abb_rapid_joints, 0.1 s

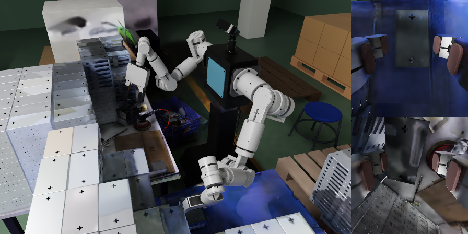R joints 158 -109 -81 -85 148 -135 -57, 526 -363 260, 24 -6 -97, -63 74 -21, 101. L joints -117 -72 72 -95 -47 134 89, 412 489 102, -5 -49 -87, -99 10 -1, 101. Camera 779 1245 1228, -28 -78 -56, -94 34 0
T_ROB_R: MoveAbsJ [157.6,-108.5,-81.2,-85.5,148.0,-135.2,-57.4], vmax, fine, tool0;
T_ROB_R: g_MoveTo 100.8;
T_ROB_L: MoveAbsJ [-117.3,-71.8,71.9,-95.4,-46.9,133.6,88.6], vmax, fine, tool0;
T_ROB_L: g_MoveTo 101.2;

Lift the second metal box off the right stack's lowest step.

T_ROB_R: MoveAbsJ [157.4,-108.4,-81.1,-85.6,147.6,-135.1,-56.9], vmax, fine, tool0;
T_ROB_R: g_MoveTo 100.6;
T_ROB_L: MoveAbsJ [-117.0,-72.2,72.4,-95.9,-46.5,133.6,88.3], vmax, fine, tool0;
T_ROB_L: g_MoveTo 101.0;
